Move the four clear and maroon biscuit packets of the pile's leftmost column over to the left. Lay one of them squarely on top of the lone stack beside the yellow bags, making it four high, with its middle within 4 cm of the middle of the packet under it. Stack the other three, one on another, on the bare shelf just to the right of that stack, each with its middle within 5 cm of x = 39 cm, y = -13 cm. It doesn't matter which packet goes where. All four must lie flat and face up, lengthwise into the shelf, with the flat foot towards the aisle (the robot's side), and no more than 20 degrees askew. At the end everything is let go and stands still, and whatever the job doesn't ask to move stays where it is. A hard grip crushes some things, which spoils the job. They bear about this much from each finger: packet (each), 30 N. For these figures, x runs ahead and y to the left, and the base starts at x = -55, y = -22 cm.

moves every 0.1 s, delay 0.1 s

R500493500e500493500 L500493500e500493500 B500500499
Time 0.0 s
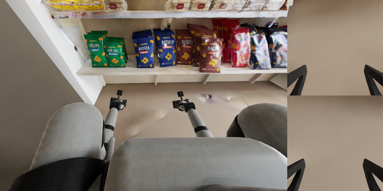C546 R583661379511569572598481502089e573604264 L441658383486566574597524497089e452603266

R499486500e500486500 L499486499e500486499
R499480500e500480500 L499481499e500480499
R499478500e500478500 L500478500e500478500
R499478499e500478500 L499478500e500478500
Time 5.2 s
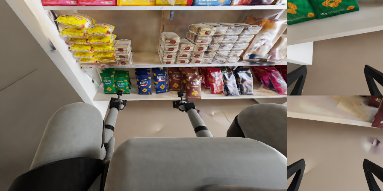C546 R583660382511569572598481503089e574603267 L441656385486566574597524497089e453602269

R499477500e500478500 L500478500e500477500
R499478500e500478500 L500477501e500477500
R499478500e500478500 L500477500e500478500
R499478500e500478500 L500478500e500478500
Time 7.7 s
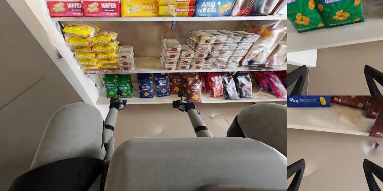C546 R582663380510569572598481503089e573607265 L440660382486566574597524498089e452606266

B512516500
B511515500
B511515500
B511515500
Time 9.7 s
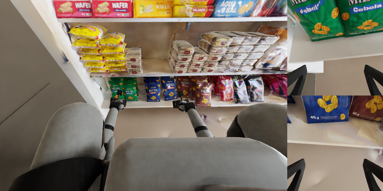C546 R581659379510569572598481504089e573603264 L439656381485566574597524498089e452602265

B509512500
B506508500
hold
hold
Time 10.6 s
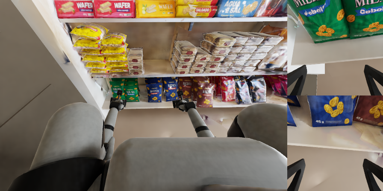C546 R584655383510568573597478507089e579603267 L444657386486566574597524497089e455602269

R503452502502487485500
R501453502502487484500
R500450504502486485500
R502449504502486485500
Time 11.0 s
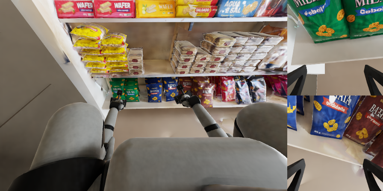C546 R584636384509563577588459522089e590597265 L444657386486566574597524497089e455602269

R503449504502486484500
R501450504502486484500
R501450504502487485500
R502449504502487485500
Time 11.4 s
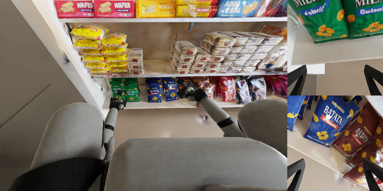C546 R583617385506559581573442536089e603586267 L444657386486566574597524497089e455602269

R501449503502487485500
R502449503503487484500
R501448504503486484500
R500449504502486485500
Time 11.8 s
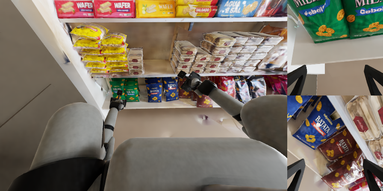C546 R583597386503555583553428546089e613571269 L444657386486566574597524497089e455602269

R500448503502487485500
R500448503503487484500
R500447504503487484500
R501447504503487485500
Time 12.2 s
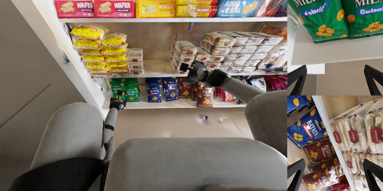C546 R582579387497553585529419552089e619554269 L444657386486566574597524497089e455602269

R501445504504487485500e507450495
R501446503503487484500e505451494
R502448503502488485500
R505469502501494491500
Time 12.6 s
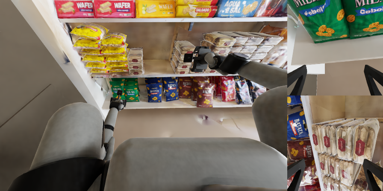C546 R580558389490550586502414551089e622538267 L444657386486566574597524497089e455602269

R505486501501498496500
R503499500
R503502500
R504502501
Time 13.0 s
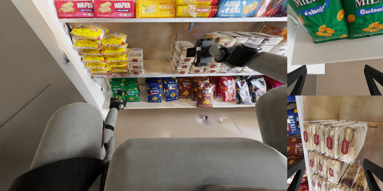C546 R580551389489549587495413548089e622533266 L444657386486566574597524497089e455602269

R504502501
R502501500
hold
hold
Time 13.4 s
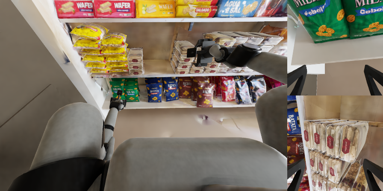C546 R581552389490549586495413549089e622534267 L444657386486566574597524497089e455602269

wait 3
R502498515498500499500
R504497529496500499500
R502494534496500501500
R497487534497498501500
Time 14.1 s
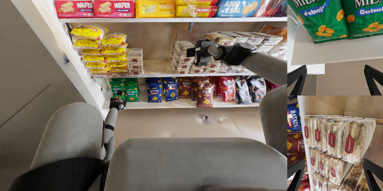C546 R585554396492555583494416554089e619539272 L444657386486566574597524497089e455602269

R498486537497498500500
R501489535497499501500
R498494533497499501500
R499497530
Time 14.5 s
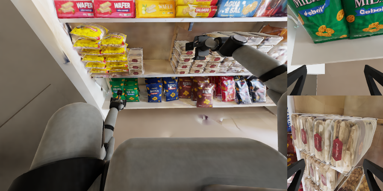C546 R587553409491560580494420559089e612543284 L444657386486566574597524497089e455602269

R499500526499499500500
R498500521499499500500
R497503512
R495504504
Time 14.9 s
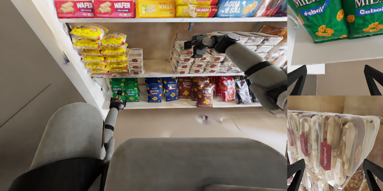C546 R588555418491562578494421561089e606544292 L444657386486566574597524497089e455602269

R495507501
R497506502
R497507502
R497506502
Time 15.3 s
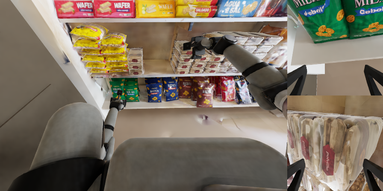C546 R588557419491562578493422562089e605544292 L444657386486566574597524497089e455602269

R497506502
R498507501
R498507501
R498506500
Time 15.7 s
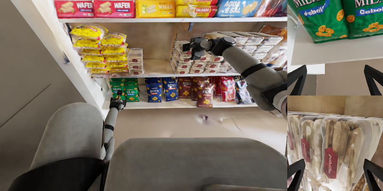C546 R587558419490561579493421560089e605545292 L444657386486566574597524497089e455602269

R498506500
R498506500
R498506500
R498506500
R498506500
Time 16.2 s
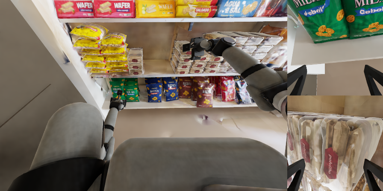C546 R587558419490560579493420560089e605545292 L444657386486566574597524497089e455602269

R498505500
R498504499
R499504499
R500505497
R500506495
R499507491
R499506488
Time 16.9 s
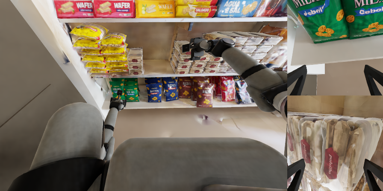C546 R587558419490559580492420559089e606546291 L444657386486566574597524497089e455602269

R500506487
R501505487
R502505487
R502505487
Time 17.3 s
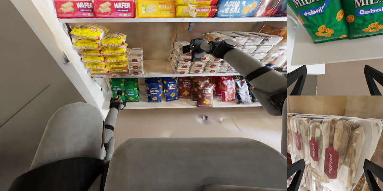C546 R586559415490559580492420559089e609546288 L444657386486566574597524497089e455602269

R502505487
R502504487
R502504488
R503503488
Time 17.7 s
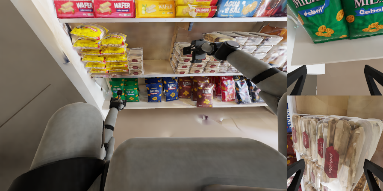C546 R586559410490560580491420559089e612545284 L444657386486566574597524497089e455602269

R503503487
R503503487
R503498493506501502500
R502494499513501503500
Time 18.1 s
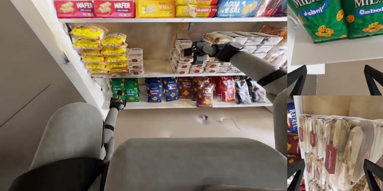C546 R586560406490559580491419558090e614545281 L444657386486566574597524497089e455602269

R502493504518501504500
R501493505518500503500
R501492506519500502500
R501489506520501502500
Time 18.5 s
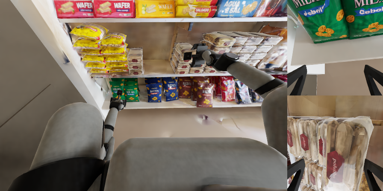C546 R586560407488540591495408540090e615550278 L444657386486566574597524497089e455602269

R500487507519500503479
R500485508517500502479
R501487507513500501489
R501490506513501502500
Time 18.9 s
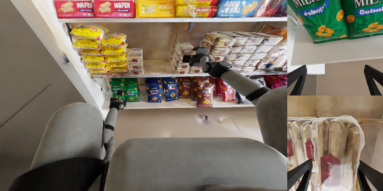C546 R586558410487518598498402517067e614558278 L444657386486566574597524497089e455602269

R501488507515500502500
R501487506514500502500
R502488504508501501500
R502488502503501500500
